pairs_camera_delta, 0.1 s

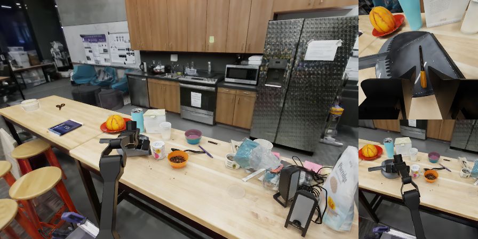R -277 156 1095, -14 26 96, 98 19 9, 24. Camera 660, -3 -91 -42

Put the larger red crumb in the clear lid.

position x=-3 y=-2 z=-5 rotation rx=+0.1 ry=-0.1 rz=-0.4 grip=-1
